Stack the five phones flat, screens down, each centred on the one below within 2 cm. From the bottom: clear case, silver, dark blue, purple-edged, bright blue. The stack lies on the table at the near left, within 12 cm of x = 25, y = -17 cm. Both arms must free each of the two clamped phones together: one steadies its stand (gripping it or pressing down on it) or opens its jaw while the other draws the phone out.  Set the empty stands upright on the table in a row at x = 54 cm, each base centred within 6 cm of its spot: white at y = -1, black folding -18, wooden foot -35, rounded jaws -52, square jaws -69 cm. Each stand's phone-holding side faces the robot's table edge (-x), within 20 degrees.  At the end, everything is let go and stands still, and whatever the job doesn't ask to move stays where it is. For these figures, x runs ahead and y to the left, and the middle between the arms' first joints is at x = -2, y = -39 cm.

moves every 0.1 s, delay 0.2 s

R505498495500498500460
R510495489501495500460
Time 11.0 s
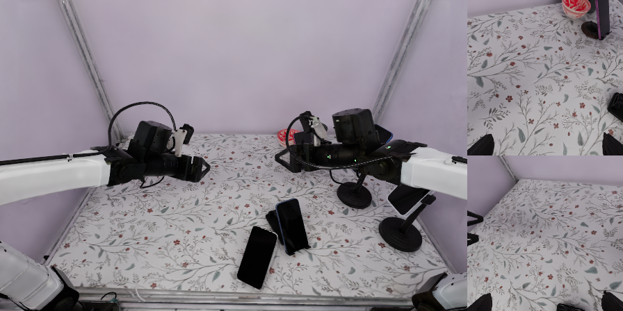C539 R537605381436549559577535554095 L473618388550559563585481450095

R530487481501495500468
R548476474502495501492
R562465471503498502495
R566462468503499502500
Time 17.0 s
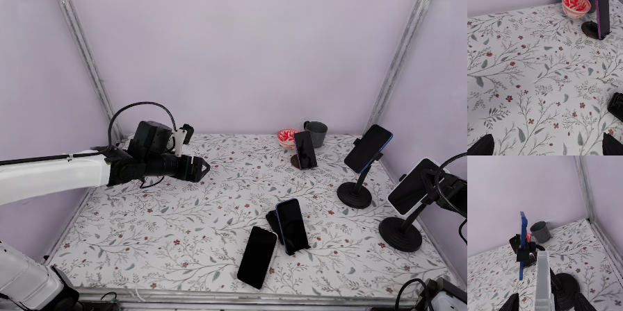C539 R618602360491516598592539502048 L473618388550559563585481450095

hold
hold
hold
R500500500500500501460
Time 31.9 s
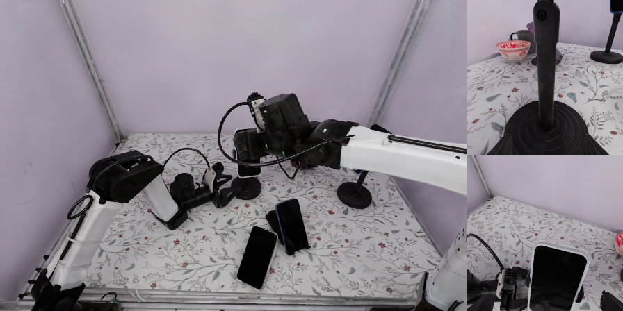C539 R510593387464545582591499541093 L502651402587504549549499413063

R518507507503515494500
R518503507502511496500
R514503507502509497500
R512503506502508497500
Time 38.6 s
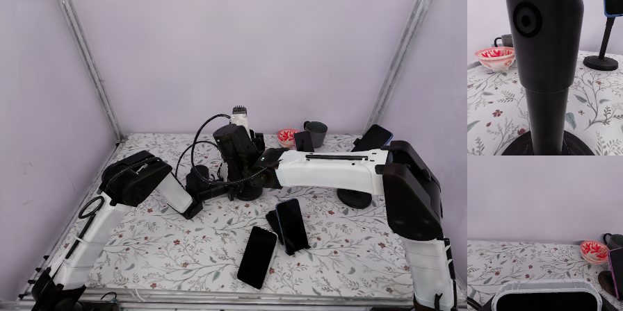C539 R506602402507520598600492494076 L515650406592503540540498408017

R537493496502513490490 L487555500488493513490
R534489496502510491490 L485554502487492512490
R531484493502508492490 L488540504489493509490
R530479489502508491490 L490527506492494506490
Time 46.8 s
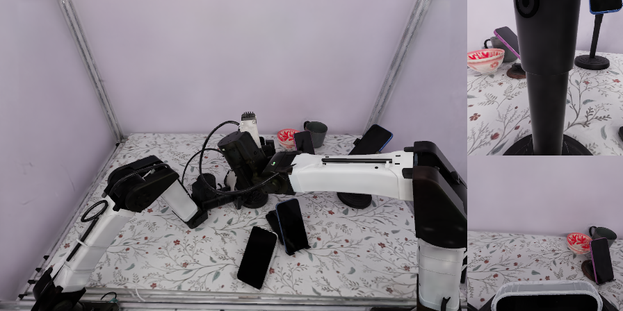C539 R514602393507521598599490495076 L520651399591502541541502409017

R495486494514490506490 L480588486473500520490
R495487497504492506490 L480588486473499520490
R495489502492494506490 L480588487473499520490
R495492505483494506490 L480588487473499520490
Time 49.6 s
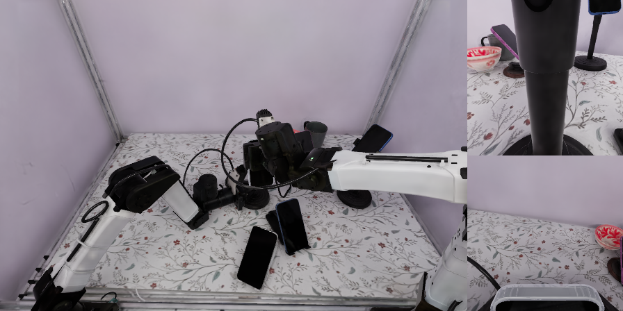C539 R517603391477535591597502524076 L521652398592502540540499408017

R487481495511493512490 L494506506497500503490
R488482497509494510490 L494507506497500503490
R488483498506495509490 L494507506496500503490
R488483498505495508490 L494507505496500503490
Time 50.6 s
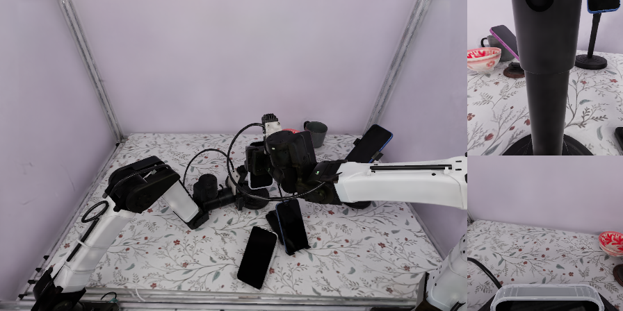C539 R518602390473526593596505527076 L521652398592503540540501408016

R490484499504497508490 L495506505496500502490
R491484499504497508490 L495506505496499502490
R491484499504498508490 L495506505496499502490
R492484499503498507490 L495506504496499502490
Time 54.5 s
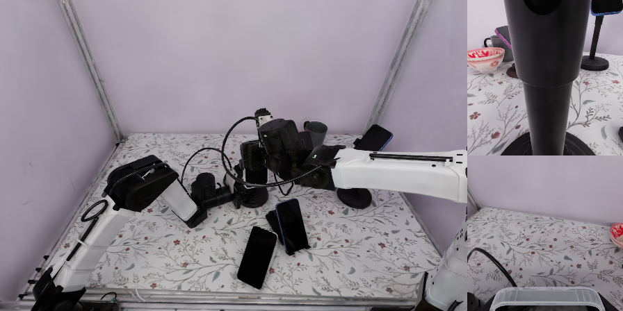C539 R513602390469537587595507531076 L520651400592501540540499408016

R461499477499511505490 L493631447467509533490
R473503482498516503490 L492633448467509534490
R490506489499522499490 L492631449467508533490
R492509489499523498490 L492631450467507534490
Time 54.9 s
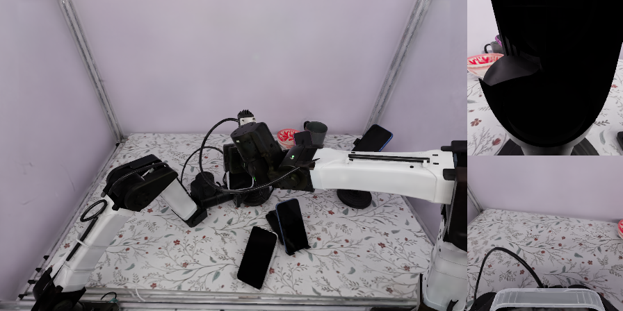C539 R503601386475538589597507524076 L520649399592499539539500408016

R496509490501520499490 L490633451467506535490
R500510492502516498490 L489633452467506535490
R512509499505514495490 L483638455467504536490
R524507506507515489490 L478642459466502536490
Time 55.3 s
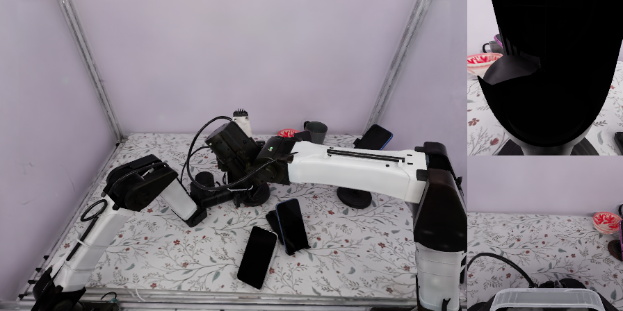C539 R504600386494541591600503505076 L520649399592499538538498408016

R537505511509516484490 L477630467469500533490
R550504516510519478490 L477616476472498530490
R553504517509519477490 L484588485479498523490
R555504517509519477490 L492566491485498518490
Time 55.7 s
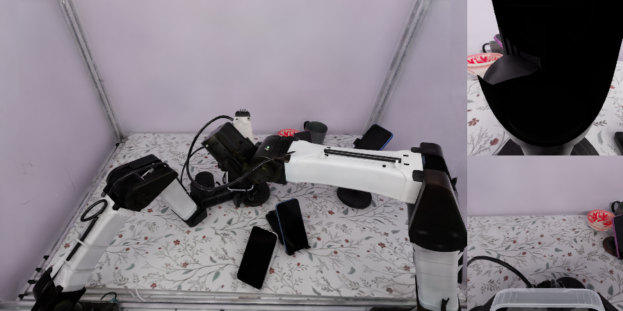C539 R505600386498540592600503501076 L520649399592499538538498408016

R551504515509518479490 L497542495492499513490
R546505511508516480490 L503519497499499508490
R539505507506513482490 L504521494499500509490
R537506506506512483490 L506522493499500509490
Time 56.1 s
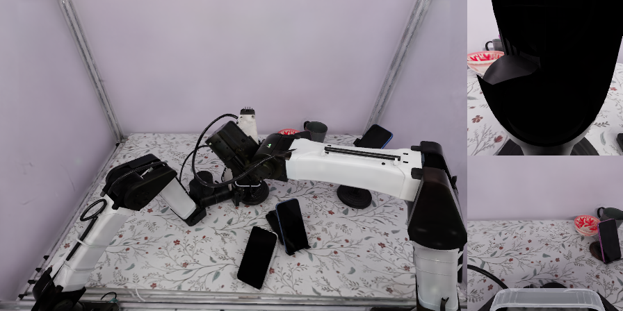C539 R510600389506537593600498494076 L519649401592499540540495408016

R536506505506512483490 L506522493499500509490
R536506505505512483490 L506522492499500509490
R536506506505512483490 L506522492499500509490
R536506506505512483490 L506522492499500509490
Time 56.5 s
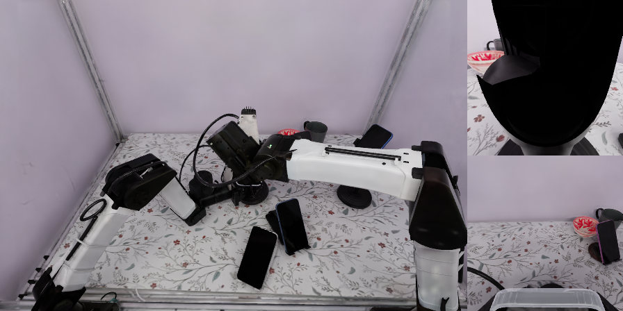C539 R510599389506537593600498494076 L519649401592499540540495408016

R535505505505512483490 L506522492499500509490
R534505505505512483490 L506522492499500509490
R532505506504512483490 L505522492498500508490
R529505505504511484490 L505521492498501508490
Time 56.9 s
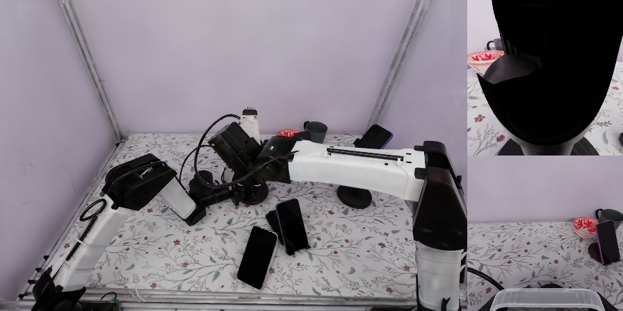C539 R511599388506536593600498494076 L519649401592500540540496409016

R526505504503510485490 L505521492498501507490
R524505504503509485490 L505520491498501507490
R521506503502508487490 L504520491498501507490
R518506502501507488490 L504519490498501506490
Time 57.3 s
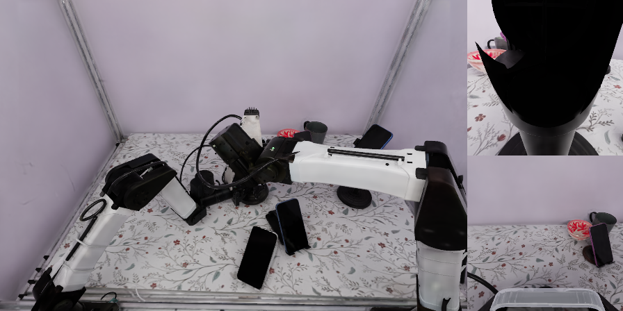C539 R513599389510533594599495491076 L519650401591501541541497409016

R513506501500505491490 L504518489498502505490
R506506499500502494490 L504517489498502505490
R499506498 L504516488499503505490
R496506499 L505515488499503504490
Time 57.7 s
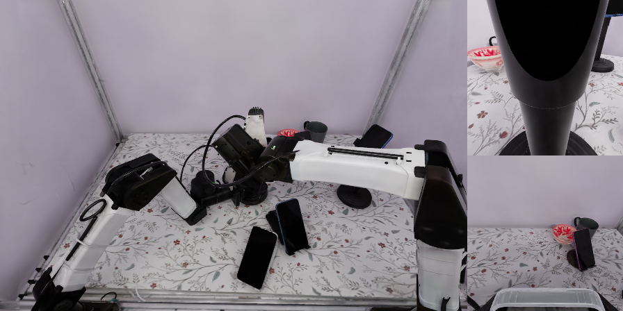C539 R519599390519530593598487484076 L519651402591503542542497409016

R494503499 L505514488499503504490
R494502499 L504513488498503503490
R495502500 L504512488498503503490
R496502501 L504512489498503502490
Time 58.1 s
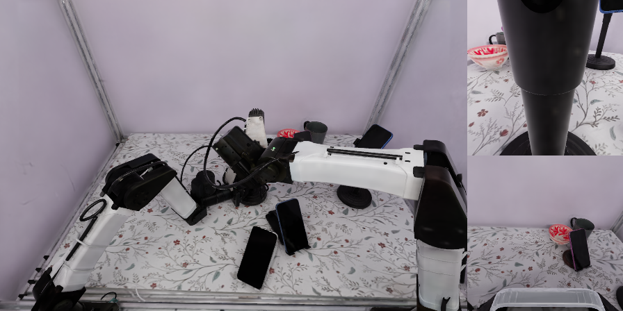C539 R520600390521530593597484483076 L519651402591504542542499409016

R496501501 L504511489498503502490
R497500500 L504511489498503502490
R497500500 L504511489498503502490
R498499500 L504511489497503502490
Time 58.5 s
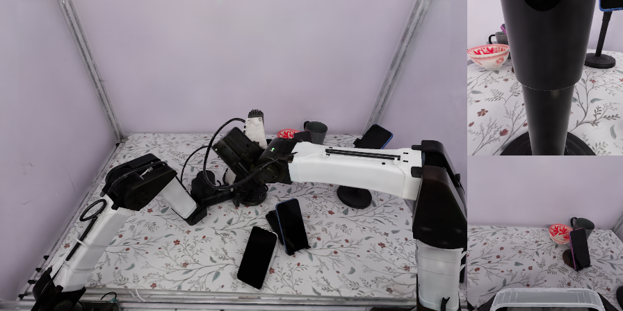C539 R520600390521530593597483484076 L519652402591504542542499409016

R497499500 L504511489497503502490
R498499500 L504511489497503502490
R498499500 L504511489498503502490
R498499500 L504511489498503502490
R498499500 L504511489497503502490
R498499500 L504511489498503502490
R498499500 L504511489498503502490
L504511489497503502490
L504511489498503502490
L503510490498502502490
L502510491498502502490
L502510491498502502490
L502510492498502502490
L502510492498502502490
R500499492498499501490 L502510492498502502490
R501498484497498500490 L502510492498502502490
R499495471493489496490 L502510492498502502490
R499490458488480490490 L502510492497502502490
R491477451488466488490 L500501497498501501490
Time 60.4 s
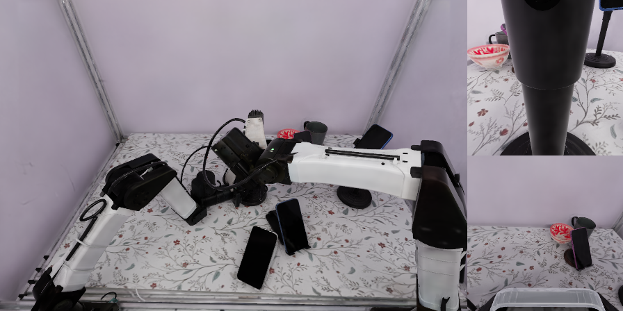C539 R519601390520530593597485483076 L519652402591504542542500409016

R482463450489456488490 L499492503497499500490
R481460460497453488490 L500477502
R481463471504452489490 L502464498499502500490
R481480473511453487490 L507453503500505499490
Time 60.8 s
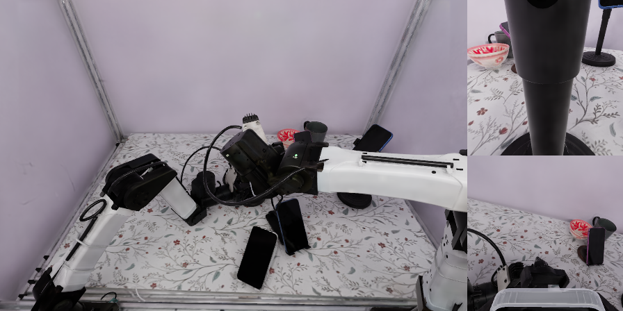C539 R514595375493539592597480515076 L519652401590506542542500409016

R478490472517452488490 L513443510501507498490
R482498471523456491490 L524443527503510496490
R486498469528458495490 L533442543505511494490
R492499468529465500490 L538444551508511492490
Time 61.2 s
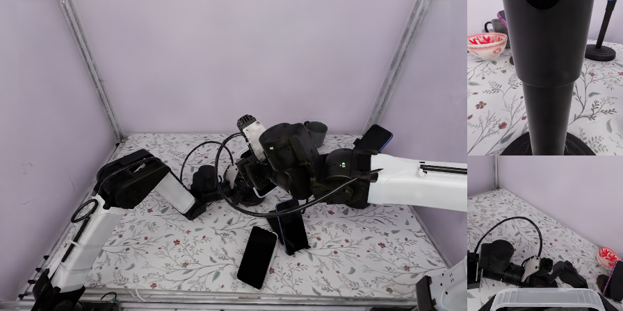C539 R510591366458535583579470553076 L519652402590516540541496409016

R495498469530470504490 L537447553510511490490
R496493475525478507490 L533450546511511490490
R497489480521484508490 L530454540511511490490
R497480487515490508490 L525458533511510491490
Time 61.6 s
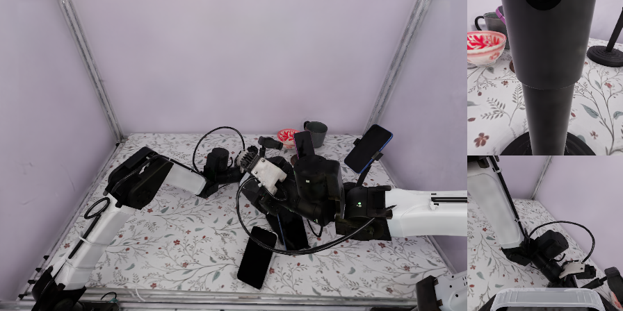C539 R510601357434524571556453568076 L529651417592520533535492407016

R498476493511494508490 L522464529511509492490
R500477496507496506490 L516472521510508492490
R501482496505497504490 L512480515509506493490
R502487496504497503490 L506486508508505493490
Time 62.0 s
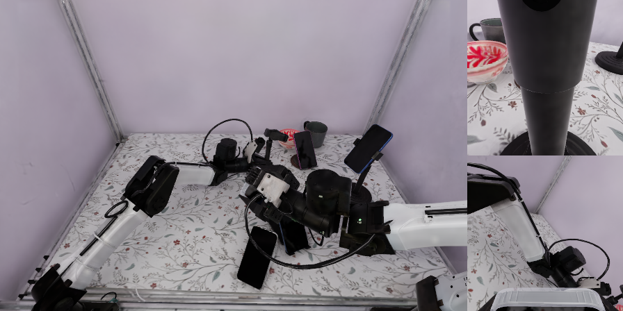C539 R509601354427513567553448567076 L536652427595518527528493404016

R502489497504498502490 L503490505507503494490
R502490497503498502490 L500496504506502495490
R501495498 L499502503505501495490
L499505503504501496490
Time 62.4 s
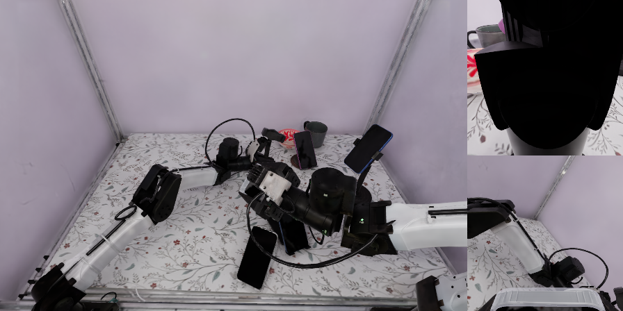C539 R509597353426509566553447567076 L538652430596513523524497403015

R500504500 L498509503503501497490
R500505501 L499508502
R500504501 L499508502
R500502501 L498508502
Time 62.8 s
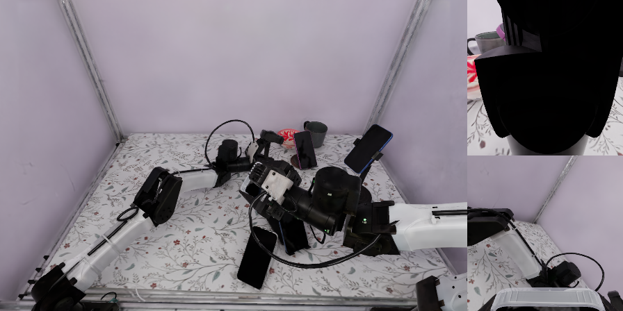C539 R509596353425508566553447566076 L539652430597509522522500402015

L498508502
L498508502
L498508502
L498508502
L499508502
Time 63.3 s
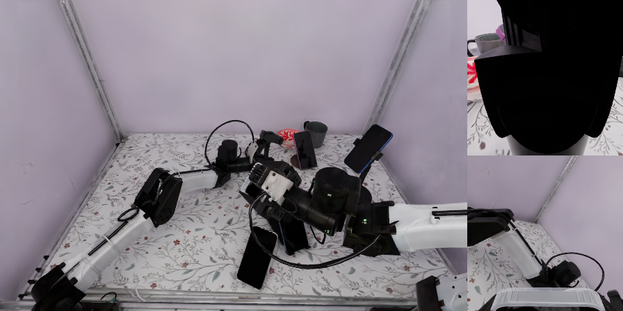C539 R509596353425508566552447567076 L539652430597508521522500402015

L498508502
L498508502
L498508501
L498508501
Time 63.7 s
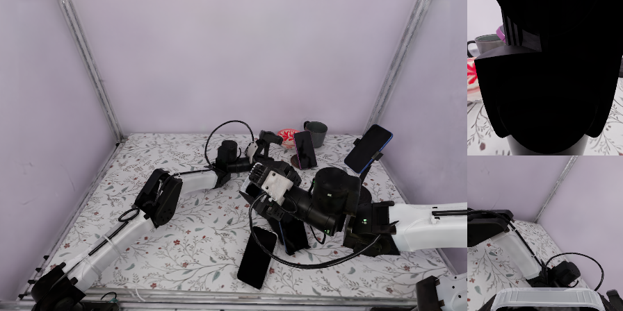C539 R509596353425508566552447567076 L539652430597507521521500402015

L498508501
L500507503499498501490
L501508505499497501490
L502508507499495501490
L503507508499494502490
L503507508498494502490
L502508508498493503490
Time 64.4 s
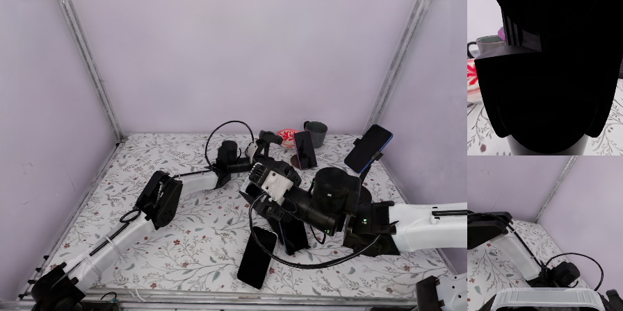C539 R509596353425508566552447567076 L539652430597506522522500402015

L501508507498494503490
L501508506498495503490
L500507505499495503490
L501508504499495503490
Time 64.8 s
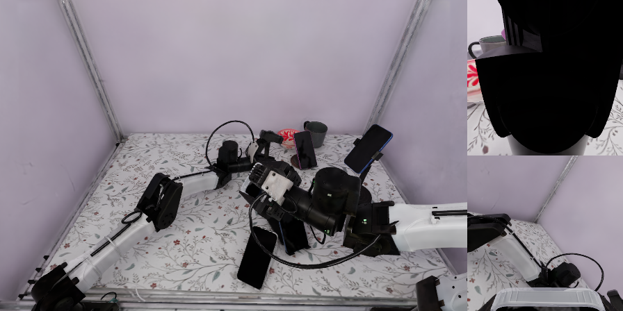C539 R509596353425508566552447567076 L540652431597506523523500403015

L500508504499496503490
L500508504498496503490
L499507504498496503490
L500508503498496503490
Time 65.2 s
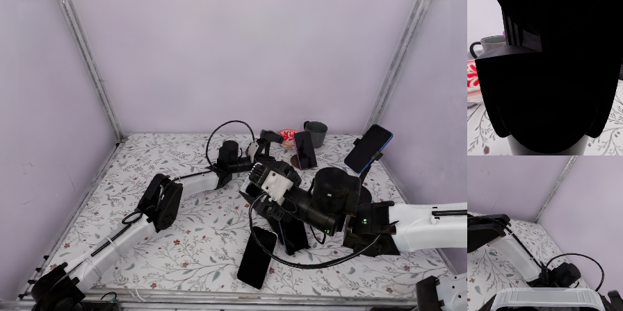C539 R509596353425508566552447567076 L540652432597506524524500403015

L499508504498496503490
L499508504498496503490
L499508503498497503490
L500508503498497503490
L500508503498497503490
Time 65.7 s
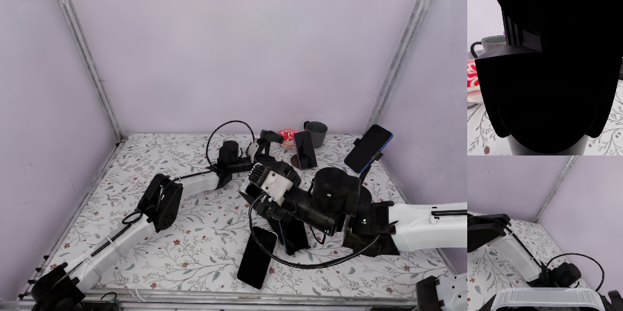C539 R509597353425508566552447567076 L540652432597506525525500403014

L500508503498497503540
L500507503498497503540
L500507502499497502540
L501504499499500501540
L502504496499501501539
L504504492499503501524
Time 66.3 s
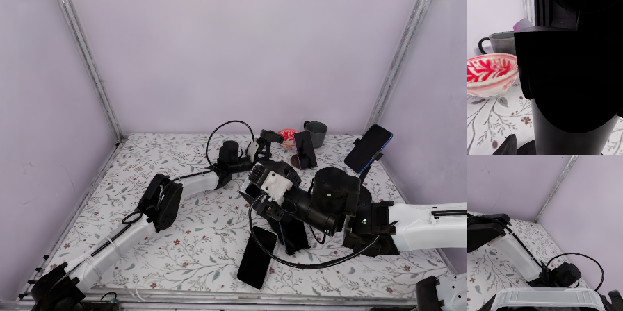C539 R509597353425508566552447567076 L539653435595508530530500405063

L508503487500505501500
L509503485500506500500
L509503485500506500500
L510502485500507500500
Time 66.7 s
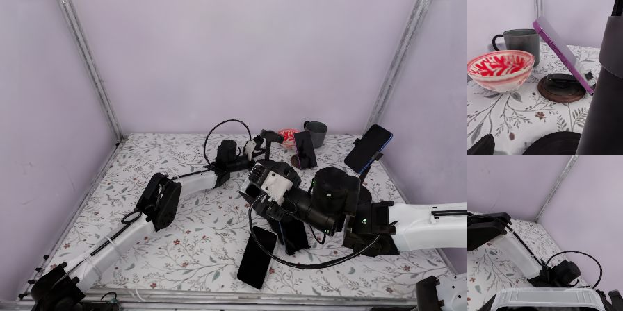C539 R509597353425508566552447567076 L536654437594508534534499406094

L508502484500507501500
L506501483500507501500
L499498480500507500500
L492494478501508500500
L481487477501508499500
L474477477504508497500
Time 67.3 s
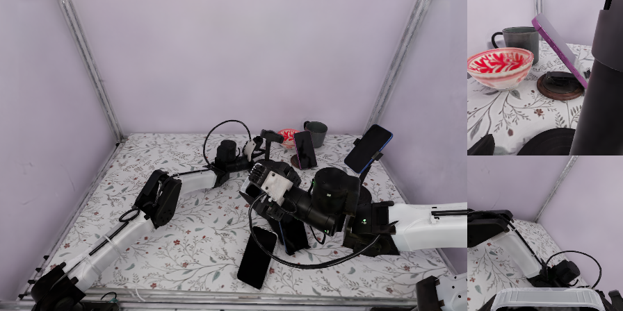C539 R509597353425508566552447567076 L535655436594511534534497406094

L468466479503506496500
L464458481498506495500
L467450479484504495500
L470443477473503495500
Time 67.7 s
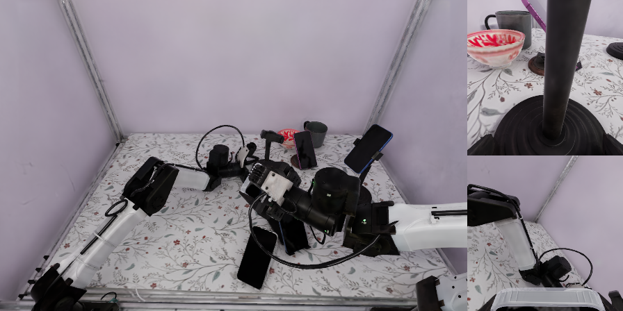C539 R509597353425508566552447567076 L527658429594516531532495405094

L478436472464502496500
L486432467460502496500
L493428463459502496500
L497422461460502494500
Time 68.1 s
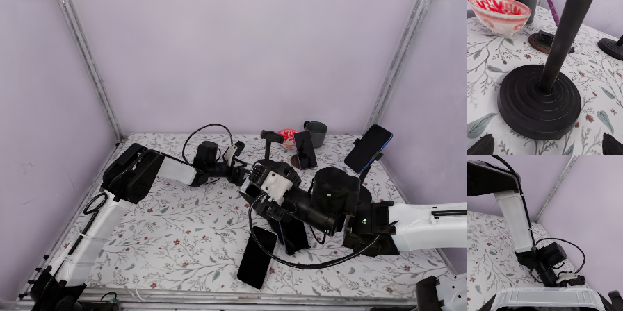C539 R509597353425508566552447567076 L515657422591531527537468413094

L500415461462502493500
L503409461463502492500
L506404461465502491500
L509399463466501490500
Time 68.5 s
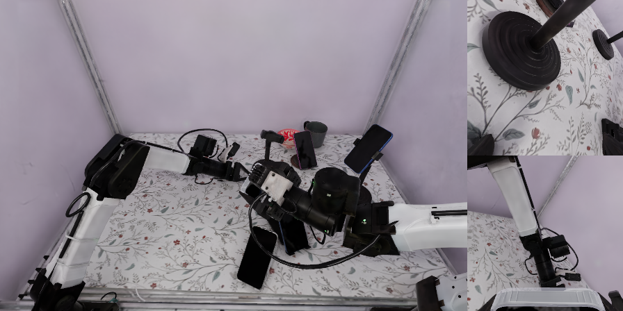C539 R509597353425508566552447567076 L510655411586550512547434442094

L512393465468501488500
L513388466469501487500
L514387464469501486500
L515388461468501486500
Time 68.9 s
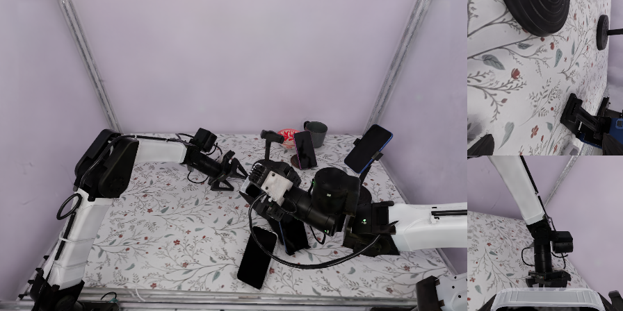C539 R509597353425508566552447567076 L506650399581559492557420483094

L515390458467500487500
L514390457466500487500
L513390456466499486500
L511390456466499486500
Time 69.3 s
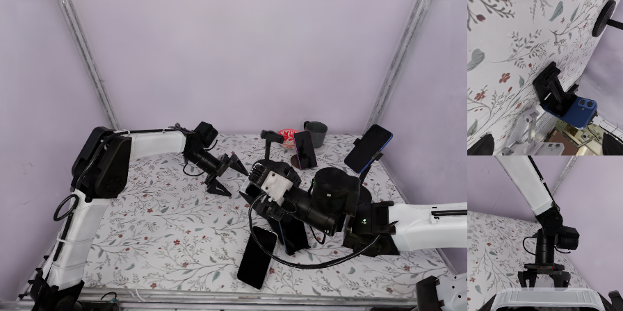C539 R509597353425508566552447567076 L505640388578556472562425524094

L509391455469499485500
L507394455473499485500
L507402462482500483500
L505412468490501482500
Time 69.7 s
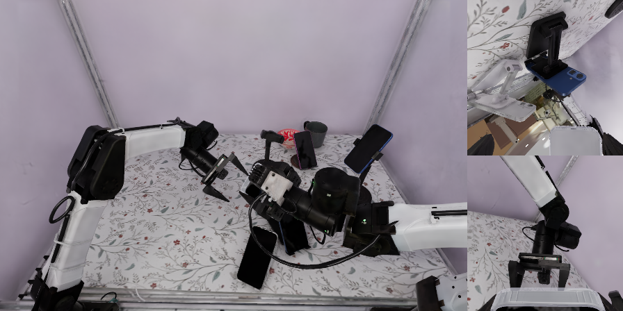C539 R509597353425508566552447567076 L504629375577546456563447557094

L507424481499502481500
L508434489504503480500
L510438495508503479500
L510440496510503479500
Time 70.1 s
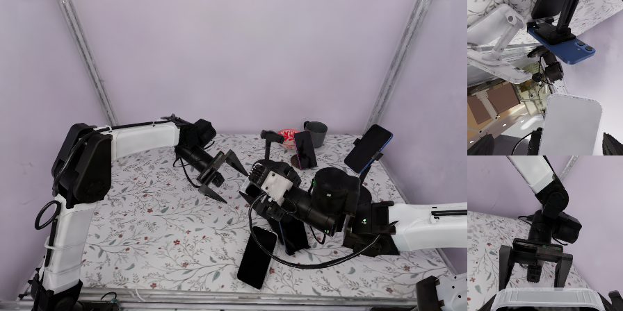C539 R509597353425508566552447567076 L503621367578539451562463569094

L510440497511503479500
L510440496512504479500
L510442497513504479500
L509449499512503481500
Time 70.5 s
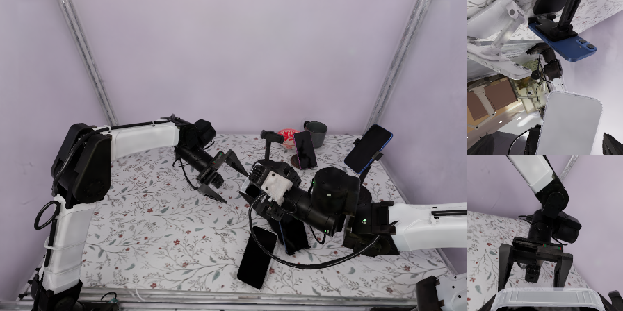C539 R509597353425508566552447567076 L503619366579537450561464571094

L507460502511502484500
L506474505509501488500
L505488506506501493500
L503499505503500497500
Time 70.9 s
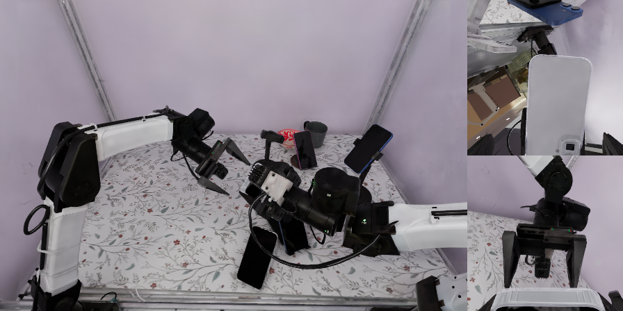C539 R509597353425508566552447567076 L504607365582530451557452566094

L502504504
L500508503
L499509502
L499509501498500502500
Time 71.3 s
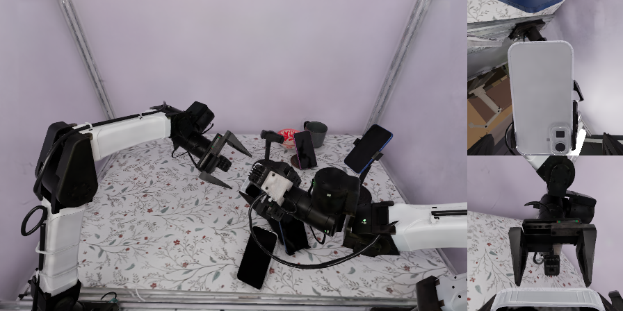C539 R509597353425508566552447567076 L506603366583527452554445563094

L499508501498500503500
L499508501498500503500
L499508500498500502500
L499505500
hold
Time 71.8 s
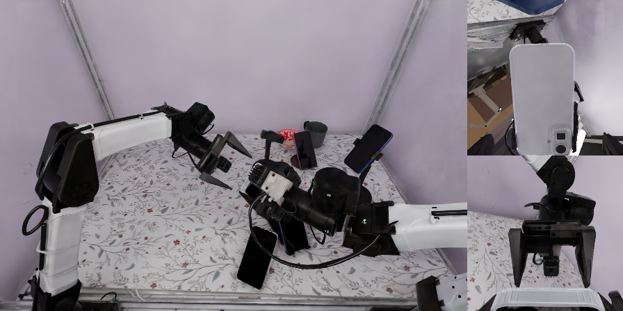C539 R509597353425508566552447567076 L506604366583527451555446564094

hold
hold
L502502497498499502500
L505502494495498503500
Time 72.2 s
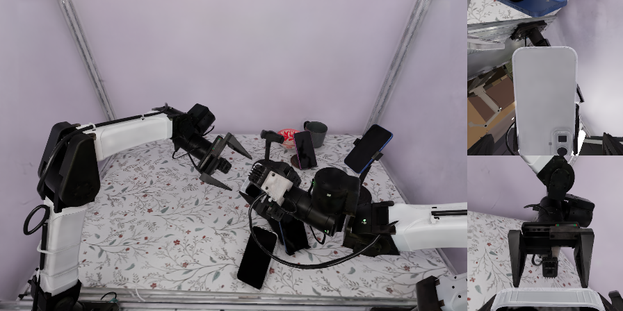C539 R509597353425508566552447567076 L506605366583527451555447564094

L510504491494497502500
L514504487495498500500
L518498486499498497500
L521489488503498494500
